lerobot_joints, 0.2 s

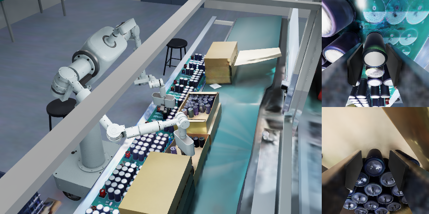R joints 7 72 35 -65 45 87 -12, 633 -236 105, 18 0 -98, 73 -68 13, 45. L joints -137 -90 150 -110 2 127 33, 333 233 58, 0 26 -96, -100 -1 0, 35. Camera 928 -1468 1339, -29 77 -56, 94 35 0
{"right_j1.pos": 6.9, "right_j2.pos": 72.5, "right_j3.pos": 35.0, "right_j4.pos": -64.7, "right_j5.pos": 45.4, "right_j6.pos": 86.6, "right_j7.pos": -12.1, "right_grip.pos": 51, "left_j1.pos": -137.3, "left_j2.pos": -89.8, "left_j3.pos": 149.6, "left_j4.pos": -110.2, "left_j5.pos": 2.5, "left_j6.pos": 126.7, "left_j7.pos": 32.5, "left_grip.pos": 39}

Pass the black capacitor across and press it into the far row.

{"right_j1.pos": 6.4, "right_j2.pos": 72.3, "right_j3.pos": 34.9, "right_j4.pos": -64.6, "right_j5.pos": 45.4, "right_j6.pos": 86.0, "right_j7.pos": -12.3, "right_grip.pos": 51, "left_j1.pos": -135.8, "left_j2.pos": -90.9, "left_j3.pos": 148.1, "left_j4.pos": -109.7, "left_j5.pos": 5.0, "left_j6.pos": 126.2, "left_j7.pos": 34.6, "left_grip.pos": 27}
